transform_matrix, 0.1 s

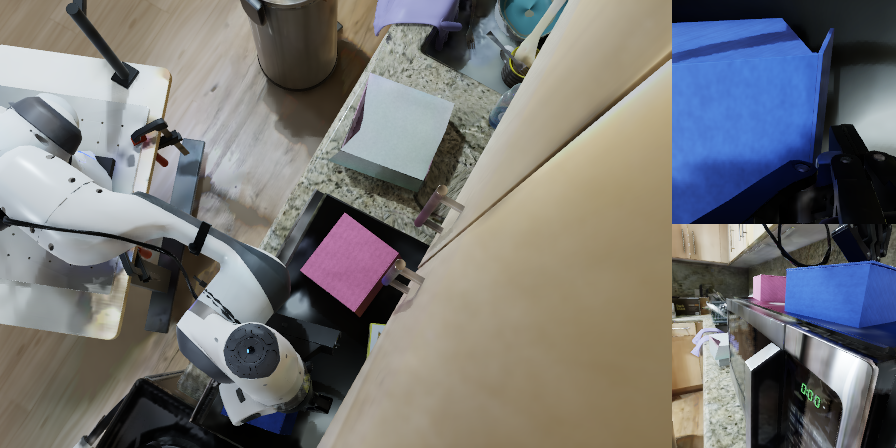R 605 -378 338, 18 -25 -95, 96 -15 22, 0. Camera 643 -263 1517, -2 17 -99, 99 14 0
matrix: 0.200 0.964 0.177 0.605 0.956 -0.151 -0.253 -0.378 -0.217 0.220 -0.951 0.338; gripper: 0.000

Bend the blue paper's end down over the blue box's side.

matrix: 0.205 0.963 0.174 0.590 0.955 -0.158 -0.250 -0.375 -0.213 0.218 -0.952 0.336
